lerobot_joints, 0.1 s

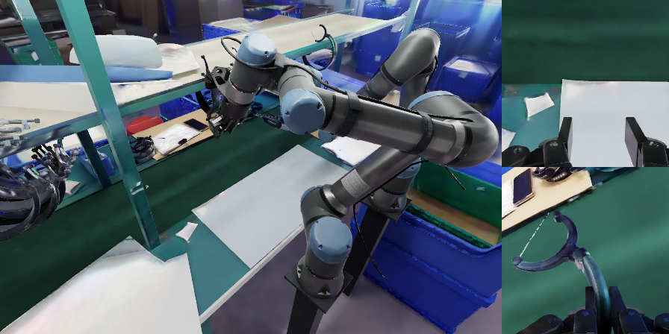R joints -78 -103 -135 20 91 32, 584 -261 163, 76 17 -63, -16 -89 -43, 13. L joints -45 -54 -111 -84 70 39, 380 309 421, 48 -2 -88, 0 -100 3, 42. Camera -170 732 842, 56 -55 -63, -70 -72 0
{"right_j1.pos": -78.3, "right_j2.pos": -103.4, "right_j3.pos": -135.5, "right_j4.pos": 19.7, "right_j5.pos": 90.8, "right_j6.pos": 32.4, "right_grip.pos": 15, "left_j1.pos": -45.5, "left_j2.pos": -54.4, "left_j3.pos": -110.8, "left_j4.pos": -84.1, "left_j5.pos": 69.6, "left_j6.pos": 39.4, "left_grip.pos": 48}

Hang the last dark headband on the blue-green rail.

{"right_j1.pos": -79.3, "right_j2.pos": -98.4, "right_j3.pos": -140.4, "right_j4.pos": 27.6, "right_j5.pos": 102.1, "right_j6.pos": 38.8, "right_grip.pos": 0, "left_j1.pos": -45.5, "left_j2.pos": -54.4, "left_j3.pos": -110.8, "left_j4.pos": -84.1, "left_j5.pos": 69.6, "left_j6.pos": 39.4, "left_grip.pos": 47}
